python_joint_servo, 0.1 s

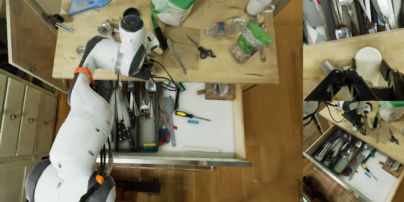R joints -3 45 -10 -70 7 113 -4, 733 -120 238, -3 -1 -100, 15 99 -1, 49. Camera 412 -212 1127, 19 2 -98, 10 -100 0
arm.servo_j([-0.046, 0.786, -0.169, -1.223, 0.116, 1.964, -0.070])
arm.gripper.move(0.049)

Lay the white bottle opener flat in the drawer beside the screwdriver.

arm.servo_j([-0.045, 0.648, -0.202, -1.356, 0.120, 1.958, 0.000])
arm.gripper.move(0.009)
